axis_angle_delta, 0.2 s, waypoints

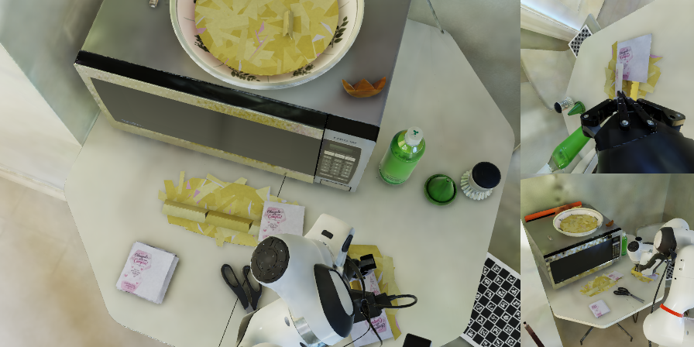R 626 -292 71, 27 -43 -86, -52 69 -51, 2. Camera 372 -212 1218, 31 14 -94, 38 -92 -2

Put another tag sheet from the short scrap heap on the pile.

position: 0.3 -0.4 3.1; rotation: 0.83 0.56 0.04 1.0; gripper: 0.0
